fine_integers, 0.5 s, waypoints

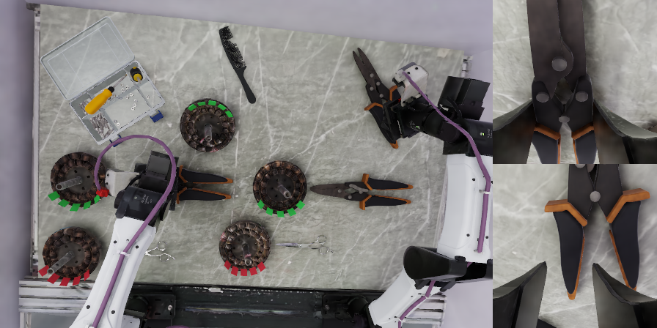R 530 -334 63, 29 19 -94, 54 -84 0, 46. L 337 224 26, 1 18 -98, 100 -7 0, 55. Camera 477 96 804, -10 -8 -99, 5 -100 8
52964,-33437,6303,-28766,-8479,-5057,4639,33706,22365,2564,-22060,-20460,-1986,5452

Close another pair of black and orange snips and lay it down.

52974,-33434,6307,-28768,-8493,-5041,4614,33425,22471,1685,-21859,-20749,-1836,1341
